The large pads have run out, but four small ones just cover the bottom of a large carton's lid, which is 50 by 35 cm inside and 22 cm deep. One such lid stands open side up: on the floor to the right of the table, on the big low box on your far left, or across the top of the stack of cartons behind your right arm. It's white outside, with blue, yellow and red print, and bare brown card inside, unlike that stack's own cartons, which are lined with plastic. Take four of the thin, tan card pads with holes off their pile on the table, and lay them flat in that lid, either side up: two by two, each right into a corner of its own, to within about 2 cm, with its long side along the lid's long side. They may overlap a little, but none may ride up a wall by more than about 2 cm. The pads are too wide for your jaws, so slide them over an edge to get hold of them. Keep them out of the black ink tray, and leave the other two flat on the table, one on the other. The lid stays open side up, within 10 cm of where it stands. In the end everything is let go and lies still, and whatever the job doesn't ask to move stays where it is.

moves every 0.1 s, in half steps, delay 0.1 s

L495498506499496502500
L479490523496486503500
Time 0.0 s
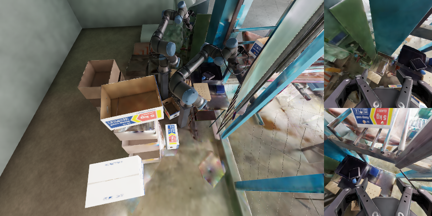C558 R653714487545587519540499409087 L574716653543588521543500409088

L455478549491470504500
L429466574486454509500
L401456588481438511500
L372448596478426513500
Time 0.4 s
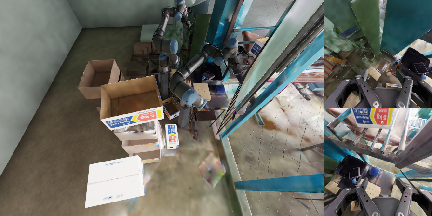C558 R653714487545587519540499409087 L565712662535591523560497420088

L343440595476412512500
L318432587474404516500
L297426571474396516500
L279422549473390518500
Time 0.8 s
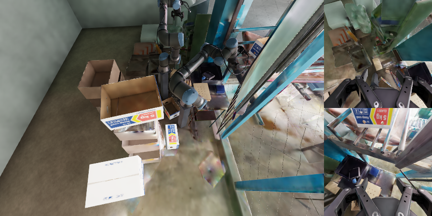C558 R653714487545587519540499409087 L535701678513597522594495466088

L268418518473386518500
L266414488470384518500
L271414457470384518500
L282416429470384518500
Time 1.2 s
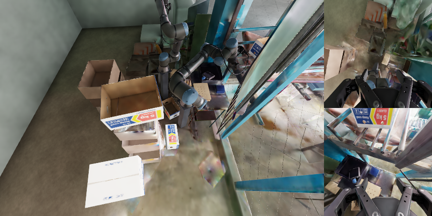C558 R653714487545587519540499409087 L493685680491599505593507537088

L298416403472386519500
L320420386472392519500
L345424373472400519500
L373430367473408518500
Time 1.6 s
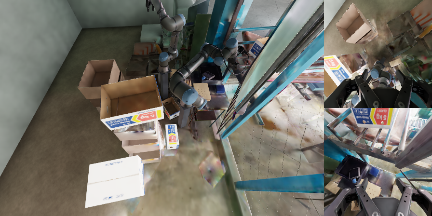C558 R653714487545587519540499409087 L458670662485596477545527585088

L398436369474418516500
L422444377477428515500
L441452391478438513500
L457462408483450511500
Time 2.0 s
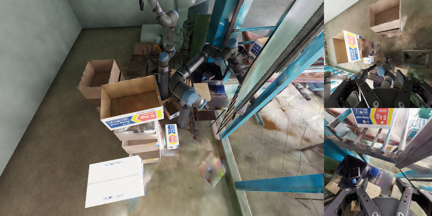C558 R653714487545587519540499409087 L440659639493589456495544590088

L471472434487464507500
L484484460493480505500
L493494483495492502500
L497500496
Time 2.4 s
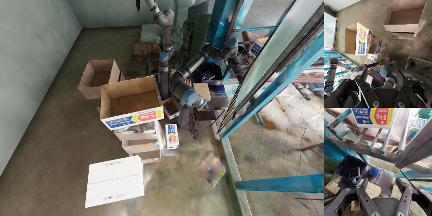C558 R653714487545587519540499409087 L435654628499585448474550583088

hold
hold
hold
R499516511497494501500
R498564539490480506500
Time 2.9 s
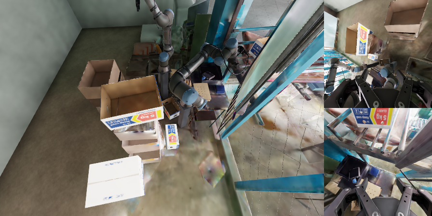C558 R653714487545587519541499409087 L435654627499585447474551582088

R490632576482460513500
R472700603475442519500
R444746609470428523500
R411770594467418526500
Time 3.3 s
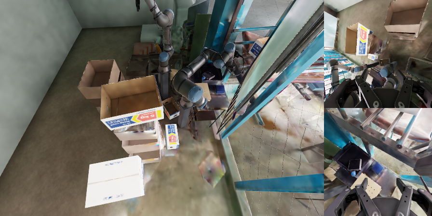C558 R650740500533593519564494423087 L434654627499585447474551582088

R384778564466412527500
R365764527468412527500
R360734493473418527500
R371690467477430524500
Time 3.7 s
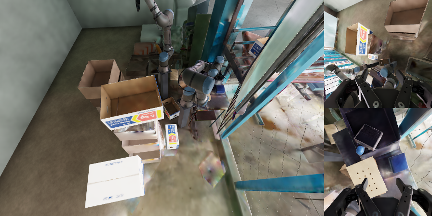C558 R632784511510599511593494463087 L434654627499585447474551582088

R396638458484446519500
R434582466489466512500
R472534485497486505500
R495508497
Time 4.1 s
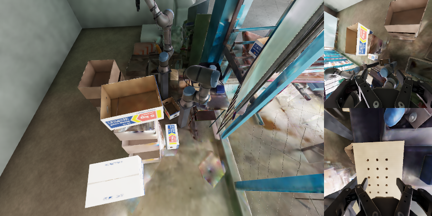C558 R612812504495600501600505499087 L434654627499585447474551582088

hold
hold
hold
R513506500
R546524501500498500500
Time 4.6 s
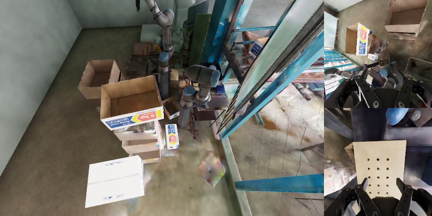C558 R611813504495600500600505500087 L434654627499585447474551582088

R578542502
R575544498
R540526496
R512508499
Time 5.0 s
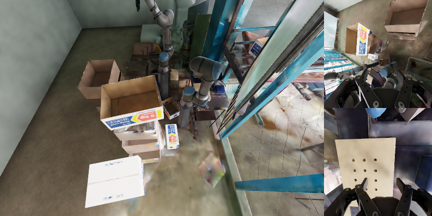C558 R622820504495600500600505501087 L434654627499585447474551582088

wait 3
R501498489
R502498479
R501500467
R499502466
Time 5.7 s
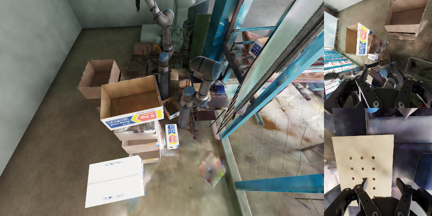C558 R623820502495600501600505501087 L434654627499585447474551582088

R499502466
R499500466
R500504478
R499508488
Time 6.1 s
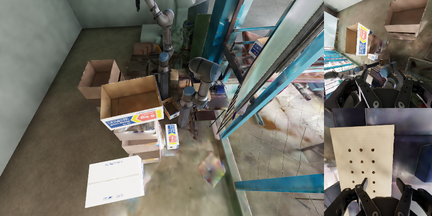C558 R623820496495600500600505501087 L434654627499585447474551582088

R499512497
R499514497
R496510498
R494506499
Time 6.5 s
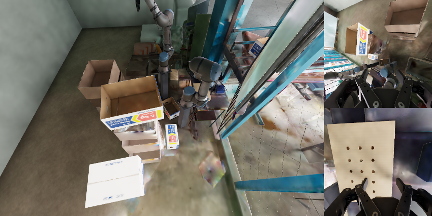C558 R623822495495600500600505501087 L434654627499585447474551582088

R483500498
R476500499
R471500503500498500500
R471500508
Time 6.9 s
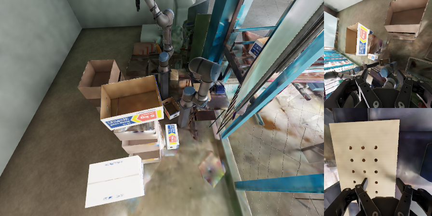C558 R620822495495600500600505501087 L434654627499585447474551582088

R472500510
R472500510499498502500
R472500510
R472500510500496500500
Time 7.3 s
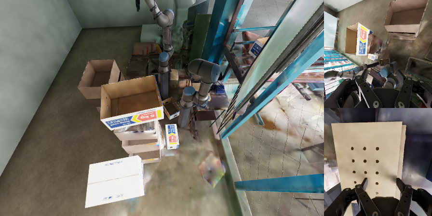C558 R616822497495600500600505503087 L434654627499585447474551582088

R472500510
R472502510
R472500510500498500500
R470500510
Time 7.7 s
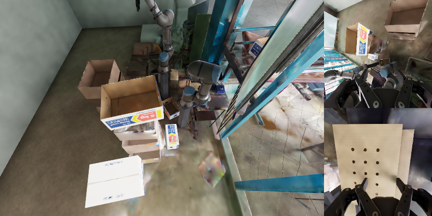C558 R611822499495600500600505504087 L434654627499585447474551582088

R472500510499496502500
R473502509
R482502504
R489500499
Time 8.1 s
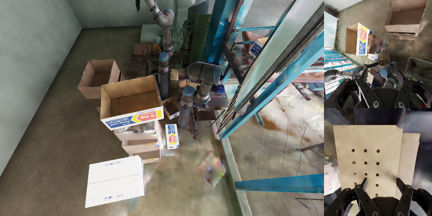C558 R606822501494600500600505506087 L434654627499585447474551582088

R497488496
R499476497
R465454511488504494460
R430440523472508488460
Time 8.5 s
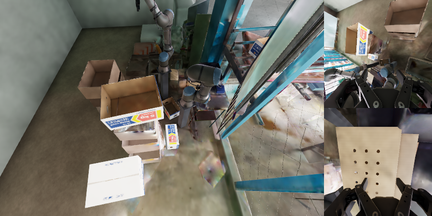C558 R605819501494600499600506506087 L434654627499585447474551582088

R404428534466510478460
R405428532468508475460
R408428531476506468472
R410430530478506464479
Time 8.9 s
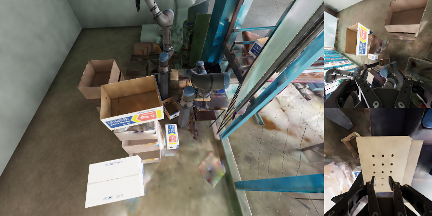C558 R589807506507598479600493500040 L434654627499585447474551582088

R414434528484504460491
R417436527487502460500
R421438527495500457500
R424440526500500457500
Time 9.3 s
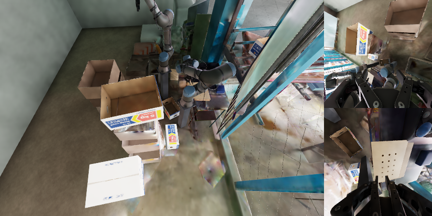C558 R573795512530590469595468500025 L434654627499585447474551582088

R453464517500500473500
R481484506499500488500
hold
hold
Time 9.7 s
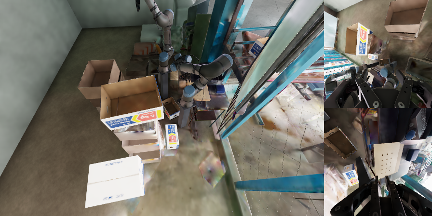C558 R565789514544584469589454500025 L434654627499585447474551582088

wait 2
R500514504502498492500
R504548513505492473500
R511588523511484447500
R518608530520476430500
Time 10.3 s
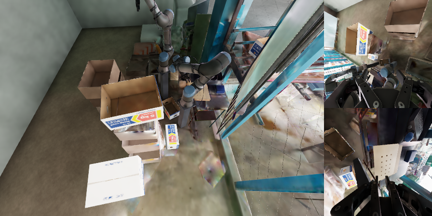C558 R566794516553580472584445502025 L434654627499585447474551582088

R524600532530468428500
R524576532533466440500
R519546525525474461500
R510520512511488483500
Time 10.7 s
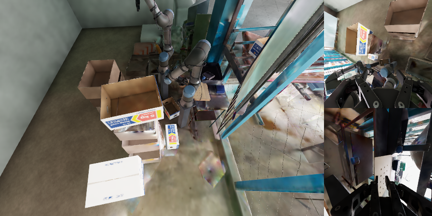C558 R570810522584554497554416502025 L434654627499585447474551582088

R504504502503498495500
hold
hold
hold
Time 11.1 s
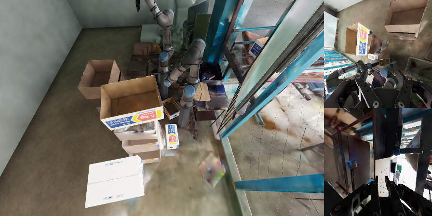C558 R570812523587550502550413501025 L434654627499585447474551582088

hold
R500510500500500491500
R500520500501500480500
R500528500500500473500
R500526500500500473500
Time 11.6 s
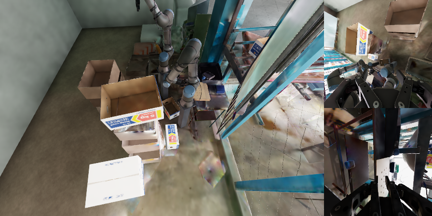C558 R570814523590543502543410501025 L434654627499585447474551582088

R499526502500500473500
R497526501500498473500
R511516501501498467500
R524506501501500462500
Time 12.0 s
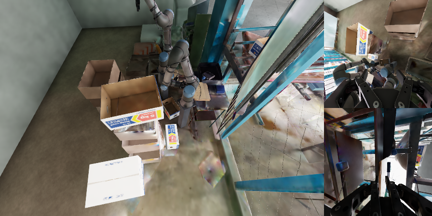C558 R570818523596529502529404501025 L434654627499585447474551582088

R533500501501500458500
R533500501500500460500
R521500499500500473490
R509500500501500489490
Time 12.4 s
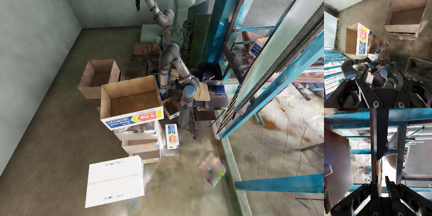C558 R576819523600502502502400500025 L434654627499585447474551582088

R500500500500500500491
hold
hold
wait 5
R500500500500500500484
